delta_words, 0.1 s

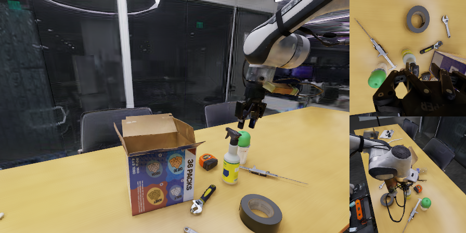R 275 245 613, -14 99 -6, -87 -15 -46, 62. Camera 529, 0 31 95, 100 1 0

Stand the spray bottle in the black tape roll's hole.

R left 13 up 1 away 29 tipaway 1 cw 1 tipright 5 open 1
